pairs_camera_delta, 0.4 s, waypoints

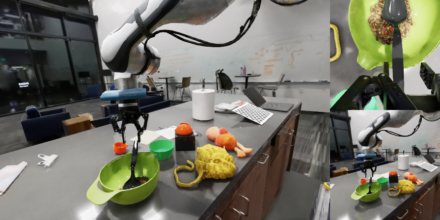R -120 110 538, 7 100 4, -100 7 -1, 51. Camera 382, -6 -96 -26

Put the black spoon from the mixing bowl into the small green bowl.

position x=+13 y=+73 z=-9 rotation rx=+0.2 ry=-1.1 rz=-0.2 grip=-1
